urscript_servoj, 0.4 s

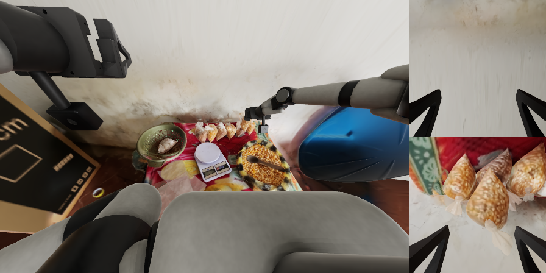R joints -79 43 -87 -75 -73 -26 -17, 607 -225 172, 57 5 -82, -11 99 -2, 78. L joints 41 80 134 -130 9 -64 -73, 319 251 522, 95 1 -33, -1 100 1, 89. Torso joints 549. Base. Camera 62 60 575, 70 -1 -72, -1 -100 1
servoj([-1.3783, 0.7540, -1.5138, -1.3162, -1.2761, -0.4625, -0.2922]) # right
rq_move(33) # right
servoj([0.7076, 1.3989, 2.3472, -2.2755, 0.1643, -1.1148, -1.2670]) # left
rq_move(2) # left
set_torso([0.549])
set_base([0.000, 0.000, 0.0000])

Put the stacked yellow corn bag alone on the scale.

servoj([-1.2789, 0.6402, -1.4544, -1.1397, -1.3429, -0.4541, -0.2445]) # right
rq_move(29) # right
set_base([0.000, 0.000, 0.0001])
